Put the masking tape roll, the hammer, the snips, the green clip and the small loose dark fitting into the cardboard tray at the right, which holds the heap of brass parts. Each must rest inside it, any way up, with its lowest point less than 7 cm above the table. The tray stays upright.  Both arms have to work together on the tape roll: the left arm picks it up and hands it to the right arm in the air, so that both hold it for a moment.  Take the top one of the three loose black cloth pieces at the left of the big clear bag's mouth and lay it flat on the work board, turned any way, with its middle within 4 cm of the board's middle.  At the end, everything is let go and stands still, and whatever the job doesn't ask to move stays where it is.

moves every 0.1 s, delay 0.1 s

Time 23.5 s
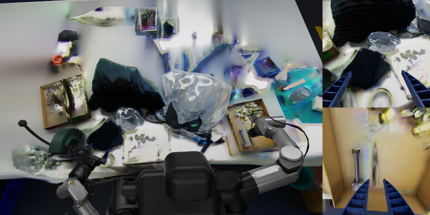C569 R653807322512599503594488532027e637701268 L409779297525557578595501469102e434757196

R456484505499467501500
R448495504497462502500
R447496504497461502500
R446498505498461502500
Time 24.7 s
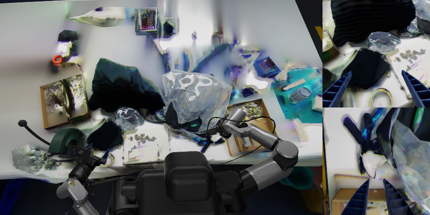C569 R593803325501600502460499592027e631707279 L409779297525557578595501469102e434757196

R446499504499461501500
R446499503499461500500
R446498504500461500500
R446498504500460501500
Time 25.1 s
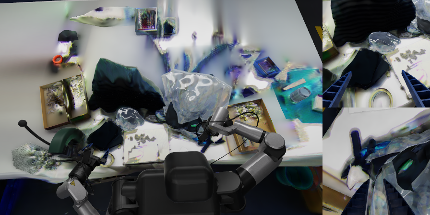C569 R571803325500600500417500555027e622713289 L409779297525557578595501469102e434757196

R447499504500461501500
R448499505501461500500
R448499505501461500500e461496528
R455510504501467500500e463497524
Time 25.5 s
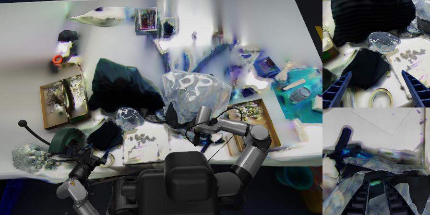C569 R550803326499600499400499501027e609717299 L409779297525557578595501469102e434757196

R462520505501472499500
R476533502500482499500
R484540502500490500500
R496534499500496500500
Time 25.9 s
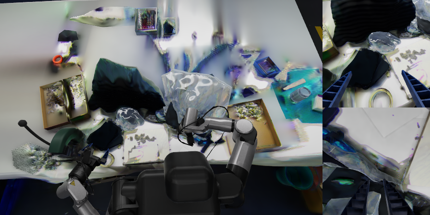C569 R538814328500600500404500472027e598720305 L409779297525557578595501469102e434757196

R499522498
R500510500e496499502
R500503500e497496503
R500499502
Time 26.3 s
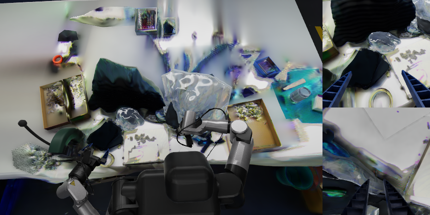C569 R538820327499600500404499472027e596723305 L409779297525557578595501469102e434757196

hold
hold
R501506501500502500500
R501514500500505500500
R501522498499505500500
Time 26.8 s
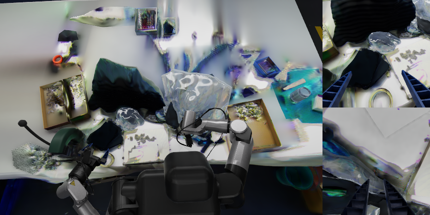C569 R538822328499600501403500475027e595724305 L409779297525557578595501469102e434757196

R501526498499503500500
R501521499
R501515498
R500508499500500500473
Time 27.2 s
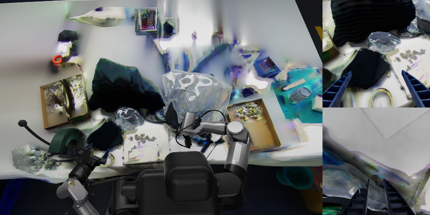C569 R538830327499600500402499478027e594728304 L409779297525557578595501469102e434757196

R500503499500500500473
R499501500500500500485
R499501500500500500494
R499500500500500500494
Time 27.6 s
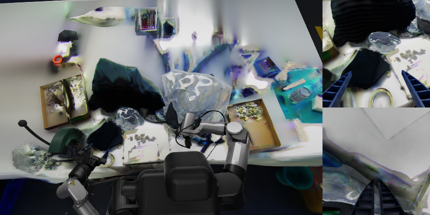C569 R538831327500600500402500478007e594728304 L409779297525557578595501469102e434757196

R500500500500500500494
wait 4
R500494500
R500487500
R500469500
R500456501
R505445504502501500494
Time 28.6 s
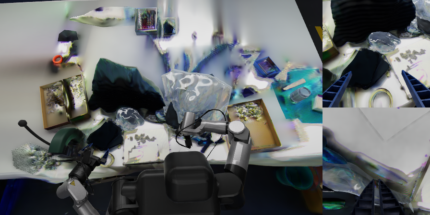C569 R539821326500600499402500478007e597723304 L409779297525557578595501469102e434757196

R512441505502503500494
R527456507502507500494
R538473509503510500494
R553489507503515500494
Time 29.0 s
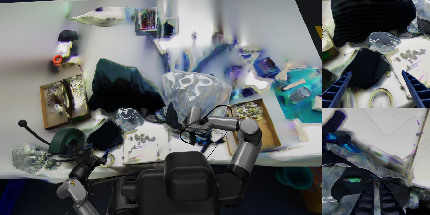C569 R548804329500600502401500488007e606712301 L409779297525557578595501469102e434757196

R562496508503517500494
R568500508503518499494e538484470
R567500509503519499494
R568500507502519498494
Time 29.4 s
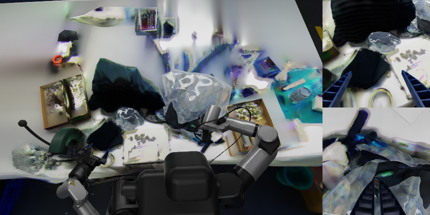C569 R573802333501600507401500513007e621706291 L409779297525557578595501469102e434757196

R570500508502519498494
R569500509503519498494
R570501508503519498494
R569501507502519498494e514499478
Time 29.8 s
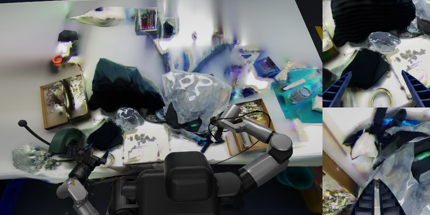C569 R600803338505599510408501538007e629702282 L409779297525557578595501469102e434757196

R569500508502519497494e511502482
R568500508502519498494
R568500508502519498494
R570499509503519497494
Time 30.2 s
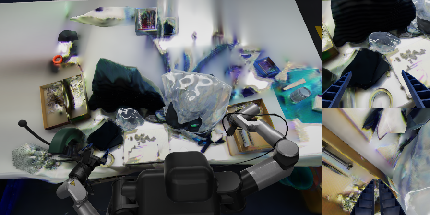C569 R627803341511599510421502561007e633703276 L409779297525557578595501469102e434757196

R568499509503519497494
R559507507502517497494
R547515507501514498494
R529532504500509499494
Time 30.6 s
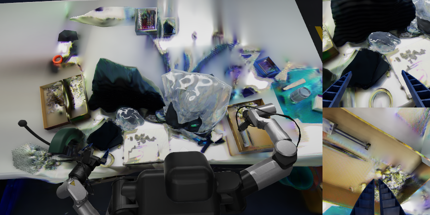C569 R651806345516598510437503578007e632708278 L409779297525557578595501469102e434757196

R520544502500506499494e489538511
R508542498e490534507
R502532497
R501520499
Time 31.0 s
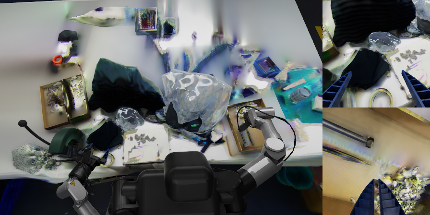C569 R656821346518598509441503581007e628718282 L409779297525557578595501469102e434757196

R501515500
R501508500500500500515
R500503500500500500515
R500500500501500500512
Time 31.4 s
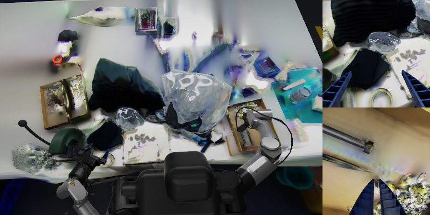C569 R656825346518598509441503581019e626722283 L409779297525557578595501469102e434757196

hold
hold
hold
hold
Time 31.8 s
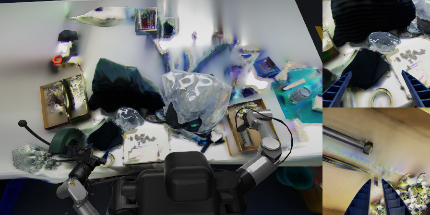C569 R656825346518598510441503581021e626722282 L409779297525557578595501469102e434757196

hold
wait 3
R500494500
R500488500
R499472500 Le494487490
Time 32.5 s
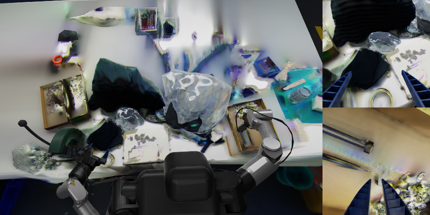C569 R656823345518598510441503581021e628719281 L409779297525557578595501469102e433756195

R497459501 Le492484488
R489454503500501500500 L501502498
R480456502500502501500
R465472503500503503500
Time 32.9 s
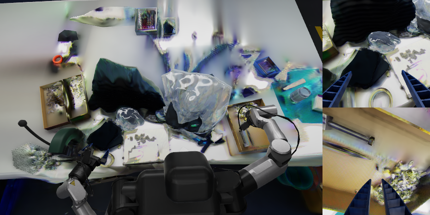C569 R652806345518598508443503582021e631710279 L409780297525557578595501469102e432753193

R457487502500505503500 Le494487491
R443497500499506504500 Le494486491
R436499499499507504500 L500502499
R432500500499507504500e493510510
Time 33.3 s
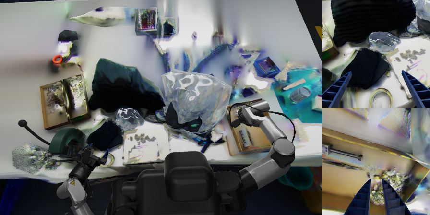C569 R632803344514599506453501588021e630708280 L409779297525557578595501469102e431751191

R432500500499507504500e491513513
R430501500500507505517
R432500499499507505517
R432499500499507505510 L498506497499500500460
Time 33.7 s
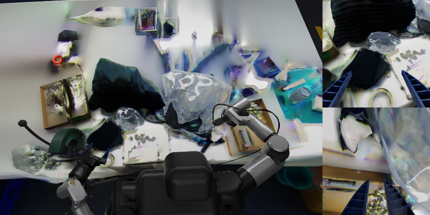C569 R605803343509600503465501594036e626712286 L409779297525557578595501469102e431750191

R432499500499507505500 L495512495498499500460e500496496
R432499500500507504500 L489528489496498501460e503498496
R432499500500507504500 L485541484495497502474
R437501499499506504500e471501524 L481552479493496501486
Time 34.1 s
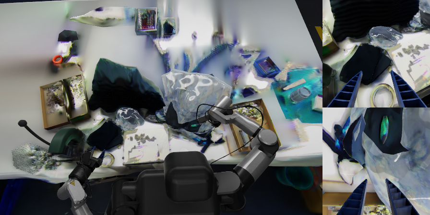C569 R579803342503600501478499597037e617716294 L405790293522561576596501471049e431750190

R444504499499506504500e471499522 L479558476492496501495
R463516501500504502500 L480554479493496501500
R474528500499502501500 L483548482494496500500
R489527498 L488533488496498500500
